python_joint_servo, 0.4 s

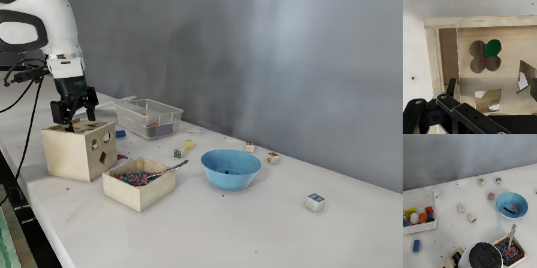R joints -10 -54 4 -171 13 125 46, 297 -8 136, 15 11 -98, 85 50 18, 88. Camera 66 -736 362, 67 67 -32, 71 -70 5
arm.servo_j([-0.177, -0.939, 0.068, -2.993, 0.222, 2.183, 0.805])
arm.gripper.move(0.088)

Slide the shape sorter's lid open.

arm.servo_j([-0.185, -0.948, 0.080, -3.020, 0.239, 2.217, 0.781])
